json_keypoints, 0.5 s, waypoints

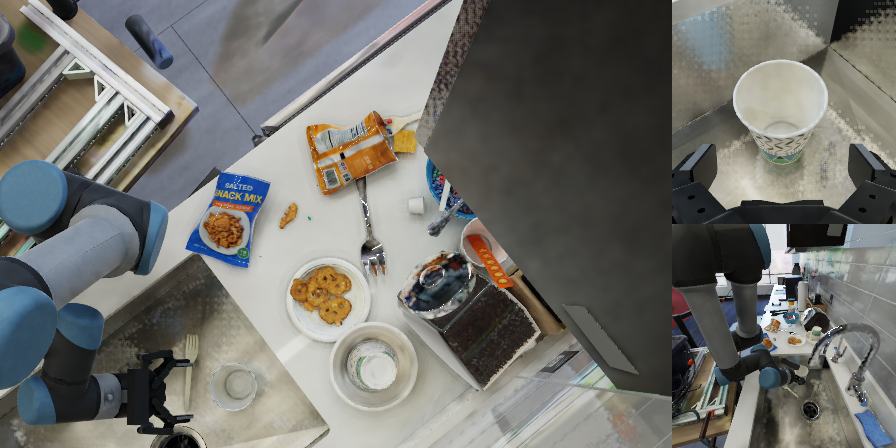R 355 -104 149, 52 48 -71, 67 -74 0, 85. Camera 516 120 1660, -10 12 -99, 77 64 0
{"arm": {"points": [292.5, -161.4, 234.1, 320.4, -65.4, 149.5, 390.5, -143.4, 149.2]}}

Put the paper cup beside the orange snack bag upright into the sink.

{"arm": {"points": [291.3, -162.9, 236.9, 319.2, -67.0, 152.2, 389.3, -145.1, 151.9]}}
